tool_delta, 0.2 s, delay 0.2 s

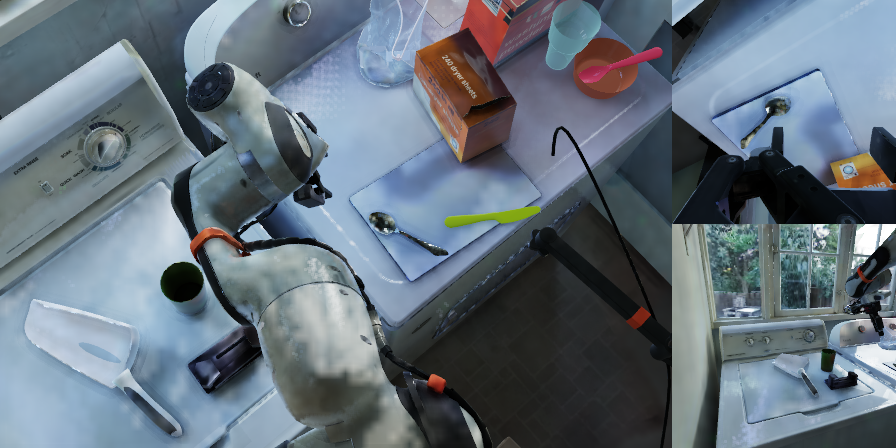R -21 1113 491, 38 92 7, -11 -3 99, 63. Camera 1295, 0 94 34, 100 0 0

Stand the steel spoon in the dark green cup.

R480494563516499535501
